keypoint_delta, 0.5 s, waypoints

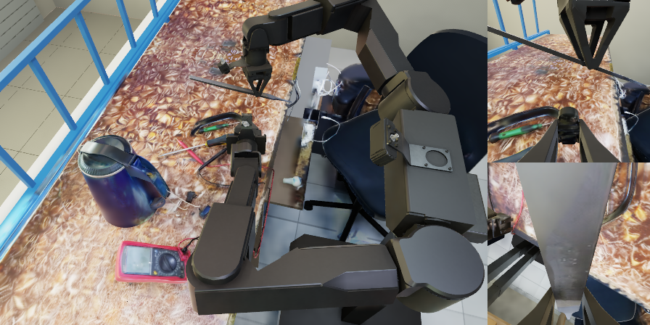R 34 667 739, 4 98 -22, -22 22 95, 24. L 3 693 637, 1 10 99, 100 1 -1, 18. Camera 833, -1 81 59, 100 1 0

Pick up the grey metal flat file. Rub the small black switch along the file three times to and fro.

R507523598444510558453492513 L508520491481511499517511499
